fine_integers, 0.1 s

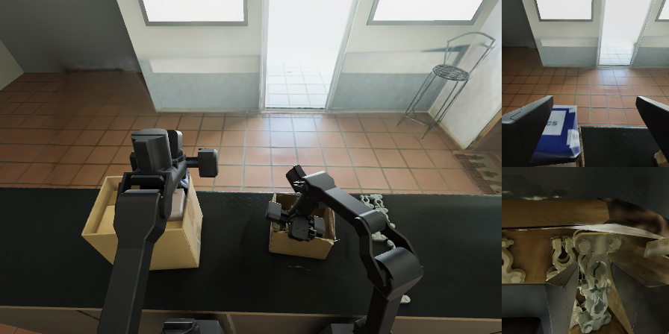R 313 -45 75, -8 31 -95, 16 94 29, 33. L 361 236 382, 93 2 -38, 2 -100 -1, 86. Camera -67 55 797, 68 2 -74, 2 -100 -1
31279,-4522,7472,-2253,-29905,-4671,3338,36130,23566,38245,-25958,-147,-17462,8600

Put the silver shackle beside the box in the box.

31314,-4632,9598,-2324,-29875,-4606,3478,36142,23573,38221,-25956,-141,-17454,8600
